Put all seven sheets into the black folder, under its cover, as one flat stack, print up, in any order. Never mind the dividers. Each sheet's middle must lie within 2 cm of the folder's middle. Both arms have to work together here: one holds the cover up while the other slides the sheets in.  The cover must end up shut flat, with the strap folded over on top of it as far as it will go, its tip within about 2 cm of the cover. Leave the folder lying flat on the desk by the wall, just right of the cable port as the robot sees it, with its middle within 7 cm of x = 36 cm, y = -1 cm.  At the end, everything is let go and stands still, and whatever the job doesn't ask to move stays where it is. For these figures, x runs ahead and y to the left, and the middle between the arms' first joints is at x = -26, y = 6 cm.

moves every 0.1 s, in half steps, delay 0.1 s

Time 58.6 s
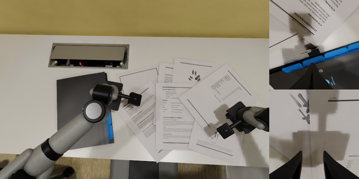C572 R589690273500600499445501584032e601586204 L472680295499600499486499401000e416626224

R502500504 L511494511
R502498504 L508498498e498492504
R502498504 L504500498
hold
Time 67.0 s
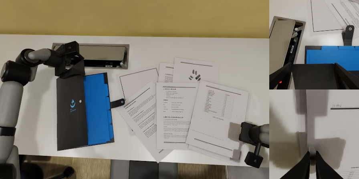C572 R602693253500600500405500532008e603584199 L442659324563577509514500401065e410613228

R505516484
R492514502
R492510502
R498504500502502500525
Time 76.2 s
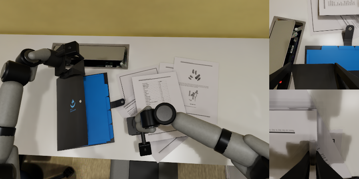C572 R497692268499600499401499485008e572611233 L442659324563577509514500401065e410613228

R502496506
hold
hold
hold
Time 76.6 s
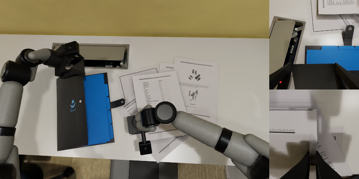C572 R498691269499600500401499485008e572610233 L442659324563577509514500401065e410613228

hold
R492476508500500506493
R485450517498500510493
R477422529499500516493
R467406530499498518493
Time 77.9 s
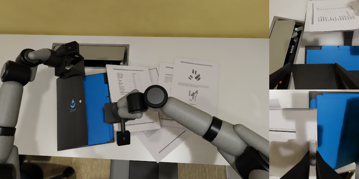C572 R468675275467594496406467487008e562612238 L442659324563577509514500401065e410613228

R429562479
R439552481
R453536488
R463528488
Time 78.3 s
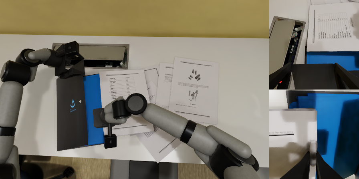C572 R457686273467594496407467487008e552619239 L442659324563577509514500401065e410613228

R478516491
R488508493
R494504494498500502519
R496504494500500502519
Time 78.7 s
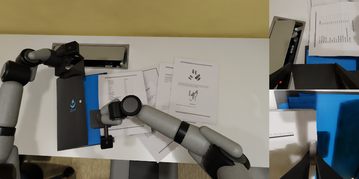C572 R455688272467594495407466487011e549620239 L442659324563577509514500401065e410613228

R494502494500500502515
R496502494
R498502496
hold
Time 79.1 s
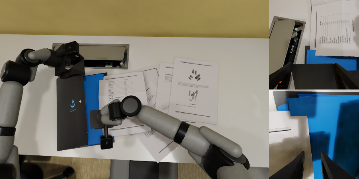C572 R455688272466594495407466487026e549620239 L442659324563577509514500401065e410613228

hold
R510476502
R520450503
R549432518492514496508
R576430534486530493508
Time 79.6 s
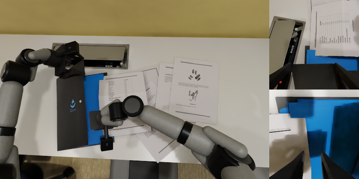C572 R457681270465593492407465491029e555618238 L442659324563577509514500401065e410613228

R609456557473558489521
R629482564461578486517
R639498563453584484525
R635496559453582486518
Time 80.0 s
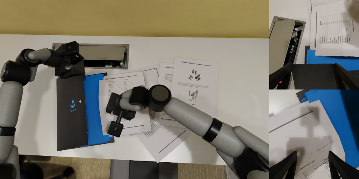C572 R481675283467593485414478546056e567612236 L442659324563577509514500401065e410613228

R621504558455582490524
R615518558458584492516
R597546553468578508508
R578568548481572521500
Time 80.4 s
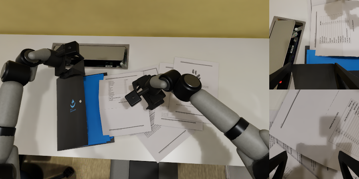C572 R502677296458589481455497589079e575613232 L442659324563577509514500401065e410613228

R554570531487556523500
R539562518489542517500
R517528511494522510500
R502502508500506504500
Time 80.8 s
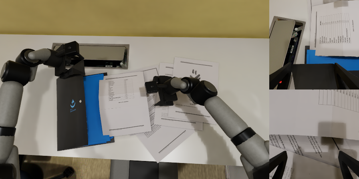C572 R512690300444582490485502599079e577619227 L442659324563577509514500401065e410613228

R496490508
R498490508
R498490506
R498490506
R500492506
R500494504
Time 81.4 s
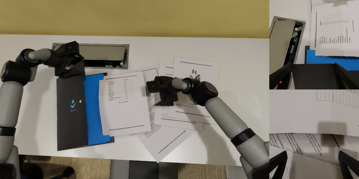C572 R512689301443582491485501599079e577620227 L442659324563577509514500401065e410613228

R500496504
hold
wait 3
R484518495
R470536491
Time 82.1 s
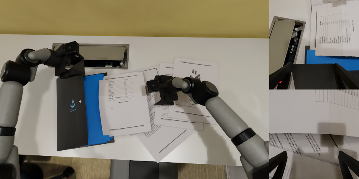C572 R510689302443582492485500599079e576620228 L442659324563577509514500401065e410613228

R443538485
R425536476
R407522477
R403512483
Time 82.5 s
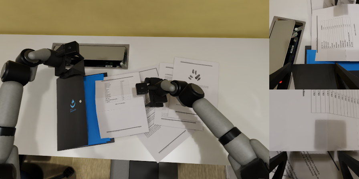C572 R496693300442581492485499599079e570624230 L442659324563577509514500401065e410613228

R405510483
R407512481
R411516480
R415520480
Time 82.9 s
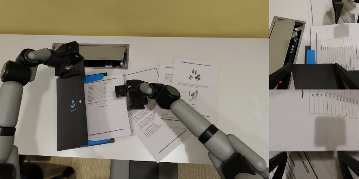C572 R477693298442581492485499599079e559626233 L442659324563577509514500401065e410613228

R425524480
R433526481
R451522484
R463518486
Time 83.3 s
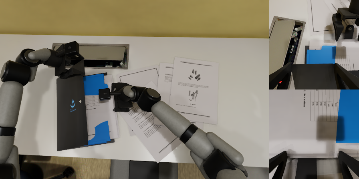C572 R462695296442581492485499599079e549629235 L442659324563577509514500401065e410613228

R480518491
R488520491
R492518490
R489516489
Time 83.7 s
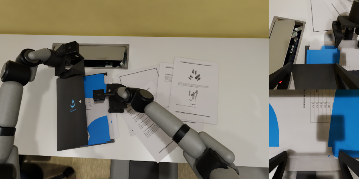C572 R459696295442581492485499599079e546629235 L442659324563577509514500401065e410613228

R494514490
R500514490
R526494495
R546474498
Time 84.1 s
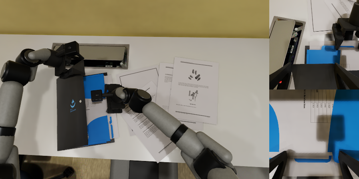C572 R459696295442581492485499599079e548628235 L442659324563577509514500401065e410613228

R574452504
R590440508
R620464504507482488494
R644492501513464481494
